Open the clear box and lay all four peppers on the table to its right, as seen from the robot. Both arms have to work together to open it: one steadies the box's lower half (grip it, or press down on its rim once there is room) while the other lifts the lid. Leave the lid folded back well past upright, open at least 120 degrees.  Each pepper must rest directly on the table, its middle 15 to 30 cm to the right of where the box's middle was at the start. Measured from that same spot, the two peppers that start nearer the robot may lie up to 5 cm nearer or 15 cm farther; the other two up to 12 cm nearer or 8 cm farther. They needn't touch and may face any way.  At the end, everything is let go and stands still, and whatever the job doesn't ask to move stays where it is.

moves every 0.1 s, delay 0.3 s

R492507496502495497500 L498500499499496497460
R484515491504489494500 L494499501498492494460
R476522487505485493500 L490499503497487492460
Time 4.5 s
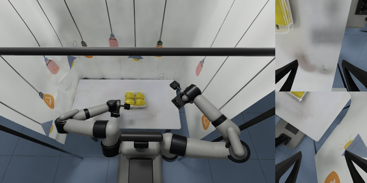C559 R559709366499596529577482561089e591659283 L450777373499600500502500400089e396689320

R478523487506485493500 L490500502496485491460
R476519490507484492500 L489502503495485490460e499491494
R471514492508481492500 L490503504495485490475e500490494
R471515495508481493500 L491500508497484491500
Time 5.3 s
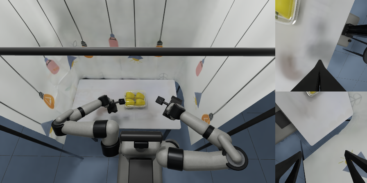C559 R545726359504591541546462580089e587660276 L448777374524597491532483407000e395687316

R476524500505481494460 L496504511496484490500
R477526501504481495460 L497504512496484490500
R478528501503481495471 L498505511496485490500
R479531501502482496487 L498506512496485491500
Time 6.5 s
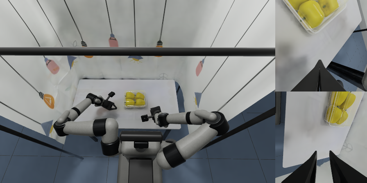C559 R521758365485585550472448581026e576654311 L449782383568574500564442449000e393695318

R493532515496488500500 L503509512496484491500
R494530517496488500500 L503509510496485490500
R494530517496488501500 L501510509495485490500
R496529519497489501500e505527519 L501511508495484490500
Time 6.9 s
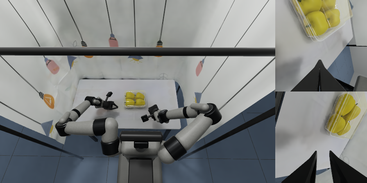C559 R517770373475586545456448574026e575661324 L451784387576563511563429468000e393699319

R498528517497490501500e507529516 L502511508495484491500
R500519507497495501500 L500508504497491495500
R505519506498497500500 L499509501497492496500
R500517508499495501500 L499507503497491495500
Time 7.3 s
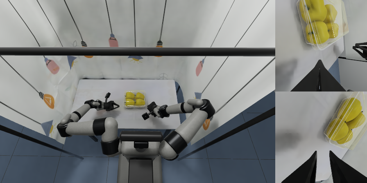C559 R514780382467586539445449566026e574669333 L453787391582552524556418486000e393703319

R501518511499496501500e505520508 L499508502497491495500
R498511506499497501500e507516503 L498508501498494497500
R499510501499498501500 L498506501498495498500
R506513500500499500500 L498505502498495498500
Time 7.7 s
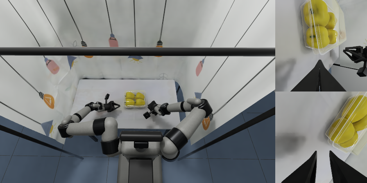C559 R516787387465586537441449563026e574676336 L454789392583546531550413496000e394706318

R505511502501499501500 L498505501498495498500
R500507501502499502500 L498506500498496499500
R500506501 L498506500499496500500
R499506501501499501500 L498505500499496500500
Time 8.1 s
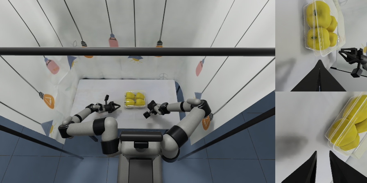C559 R515791389463586536440448561026e576680338 L455790393583543536546411501000e394707318

R500506502502499500500e505510500 L498505500499497499500
R500506503502499501500e505510499 L499504500499497499500
R501504500 L498502500
R505503498 L498502500
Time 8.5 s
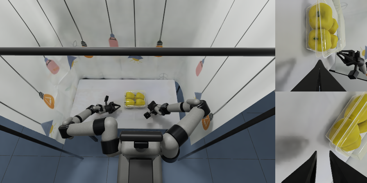C559 R515793390461584538439446558026e576683339 L455791393582542539544410504000e394708317

R504501499 L498502499
R503501499 L497502500
R504501499 L498501500
R504501498
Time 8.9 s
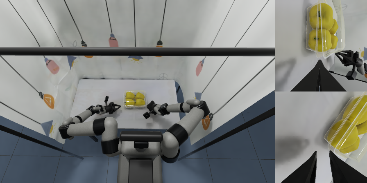C559 R514794391460583538439444557026e576685339 L455791393582541540543410506000e394709317

R503501499 L498501500
R501501499
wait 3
R500502500 L510505504
R500503500 L521510509499499500500
R499504501 L526508510
R498503501 L522504509
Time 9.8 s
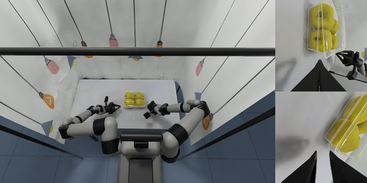C559 R515794391460583538440445557026e577685339 L454792393581542540544410506000e394709317

R497503502 L511499507
R496502502500499500500 L506497506
R495502502 L503487506
R494502502 L502478506
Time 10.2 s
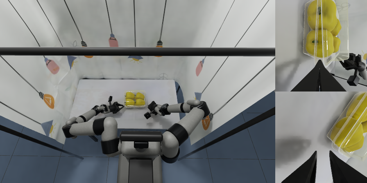C559 R516795391461584538440445558026e577686339 L462795396581542540543410508000e395714320

R492502504 L501470508
R490501506 L498471510
R490499506 L499481506
R489500508 L501485505502502501500
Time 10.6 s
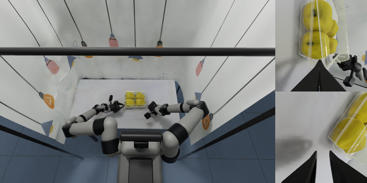C559 R516797391461584538439446558026e576687340 L463791397581542541543410508000e395713320

R488502510 L501486505503502501500
R489501508 L501488505503502501500
R490503504 L501489505503502502500
R492506504 L501488506503502502500
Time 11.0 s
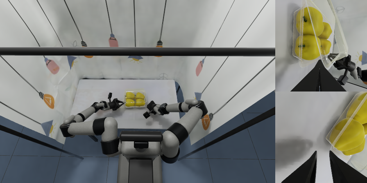C559 R514798394461584538439445557026e575689341 L463785399581543541543410508000e395709320

R493504504 L501489505502502502500
R493502503 L500490505502502502500
R495503503 L500490505503502502500
R495503503 L500491505503501501500
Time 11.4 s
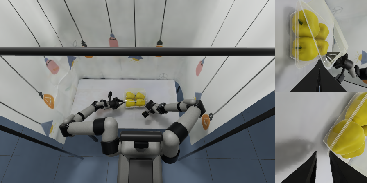C559 R511799395460583538439445557026e573691343 L463782400581543541545411505000e394707320

R497503500499500500474 L500491505503501501500
R497502499499500500474 L500492505502502502500
R501505497499500499486 L500492505502502502500
R501505496499500499488 L500491506503502502500
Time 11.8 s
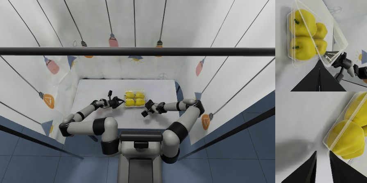C559 R510799397460583539440444557020e573692344 L463781400580543541546411504000e394706320

R501505496499500499489 L501491505503502502500
R501505496499500499489 L501492505503502502500
R501505496 L501493504502502501500
R501504496 L501495503
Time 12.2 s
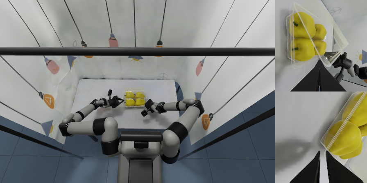C559 R509799397459583539440444556012e573692344 L463779401580544541547412503000e394706320

R501504496 L501496502
R501505496 L501495503
R501504496 L500495503
R501504496 L501496502
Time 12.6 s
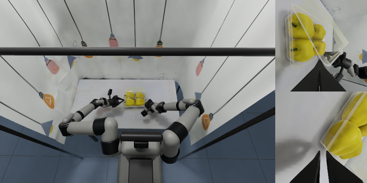C559 R509799397459583539440444556012e573692344 L463778402580544540548412502000e394705320

R501504496 L501499501
R501504496
R501504496
R501504496
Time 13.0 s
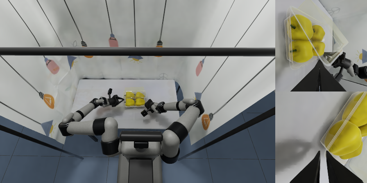C559 R509799397459583539440444556012e573692344 L463777402580544540548412500000e394705320

R501504496
R501504496
R501504496
R501504496 L500492506502501502500
R501504496 L500484512505503504500
R501504496 L500475521507504507500
R501504496 L500473525508505508500
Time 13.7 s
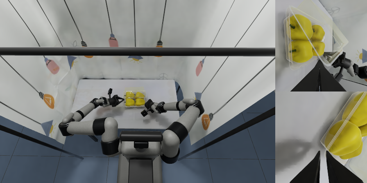C559 R509799397459583539440444556012e573692344 L463777403580544540549413500000e395705321

R501504496 L501475528508506508500
R501504496 L501478530508506508500
R501504496 L501482532508506508500
R501504496 L502484533508506507500
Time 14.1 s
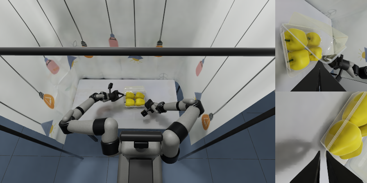C559 R509799397459583539440444556012e573692344 L463769410579548539556418489000e396703324

R501504496 L502488534508506507500
R501504496 L504490534507507506500
R501504496 L505493535507508506500
R501504496 L505495535508508506500
